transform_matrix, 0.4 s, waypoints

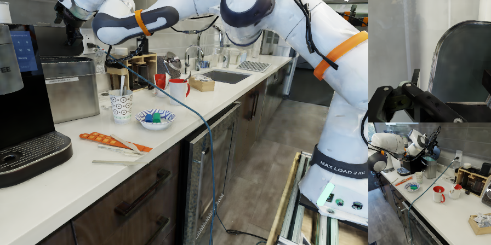R 954 152 301, 86 -6 -50, -50 1 -87, 82. Camera 87 641 336, 48 -78 -40, -84 -54 5
matrix: -0.058 -0.500 0.864 0.954 -0.998 0.010 -0.061 0.152 0.022 -0.866 -0.499 0.301; gripper: 0.082

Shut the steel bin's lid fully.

matrix: -0.050 -0.498 0.866 0.955 -0.999 0.022 -0.045 0.158 0.003 -0.867 -0.499 0.302
